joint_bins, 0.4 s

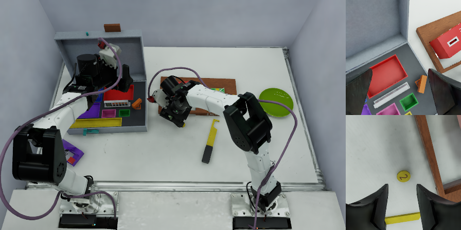R joints 42 122 90 -42 -2 -23, 331 -20 49, 17 21 -96, 90 -42 7, 43. L joints -5 86 57 2 20 6, 434 212 208, 80 -42 -44, -44 -90 5, 88. Camera -166 6 976, 49 0 -87, 1 -100 0

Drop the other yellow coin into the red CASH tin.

125 145 151 107 124 116 128 128 129 128 128 129 129 255
